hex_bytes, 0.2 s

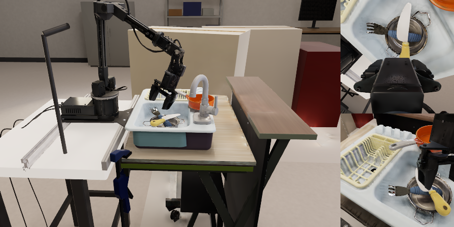R -36 291 791, -37 93 -4, 69 25 -68, 55. Camera 421, 0 39 92, 100 1 0

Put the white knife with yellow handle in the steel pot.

done
